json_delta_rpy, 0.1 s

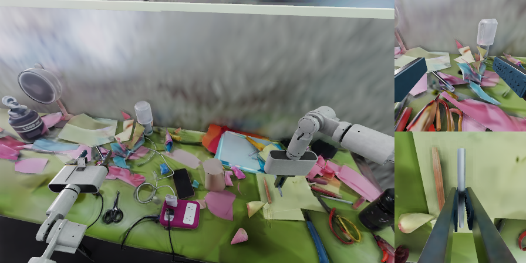R 493 -339 55, 0 0 -100, -4 -100 0, 8. L 579 412 146, 99 0 -13, 0 -100 -1, 94. Base. Camera 56 -1 730, 75 0 -66, 0 -100 0

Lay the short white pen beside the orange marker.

{"right": {"position": {"x": -0.5, "y": 0.2, "z": -3.9}, "grip": 0.00}}
